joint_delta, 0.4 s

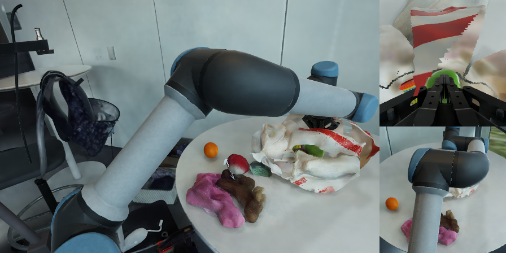R joints -174 -39 58 -125 -87 -10, 844 243 110, 27 9 -96, 30 -96 0, 1. Camera 106 -241 546, 32 84 -44, 92 -39 -9

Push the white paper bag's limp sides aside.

R501414643477532352499
